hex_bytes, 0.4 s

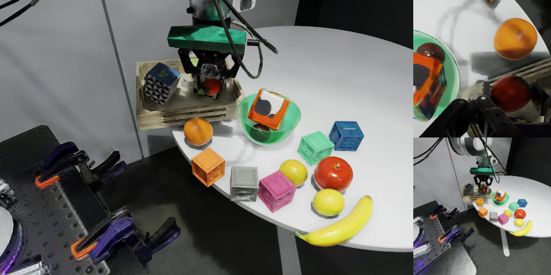R 7 374 551, 0 100 0, -98 0 20, 46. Camera 519, -1 70 71, 100 1 0

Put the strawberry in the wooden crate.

6158FE8187FD80F5C5ECE
